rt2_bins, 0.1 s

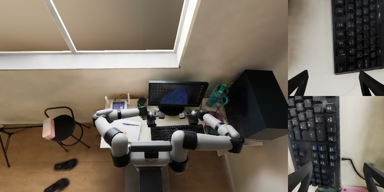R 300 -342 121, -8 9 -99, 100 0 -8, 74. L 295 -58 116, -9 -38 -92, -100 1 9, 73. Camera -145 36 1300, 51 -1 -86, -1 -100 0

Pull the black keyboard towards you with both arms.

0 128 127 129 128 128 128 0 128 128 129 127 128 128 0
